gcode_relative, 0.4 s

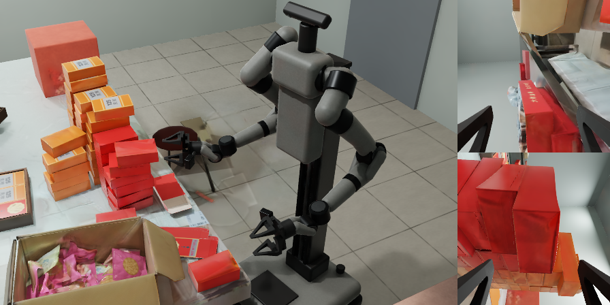R 378 -359 245, 80 -60 -1, 2 0 100, 78. L 438 213 208, 95 -25 -17, -17 4 -99, 78. Base. Camera 1267 1068 1369, -53 -63 -56, -76 64 0

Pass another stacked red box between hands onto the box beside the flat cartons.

T1 G91 G1 X10.4 Y-5.7 Z-1.2 A0.5 B-0.6 C1.4 S73.0
T2 G91 G1 X-0.1 Y-0.5 Z-0.1 A0.0 B0.0 C0.0 S77.8
